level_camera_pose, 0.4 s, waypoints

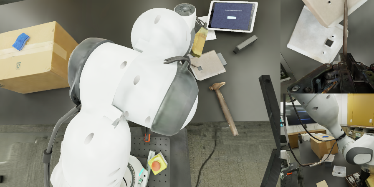R 64 788 430, -2 100 1, -35 0 -94, 10. Camera 954, -19 94 28, 98 20 0
R516697357498600501465500406010

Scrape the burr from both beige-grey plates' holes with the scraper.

R517697357497600500467500406000
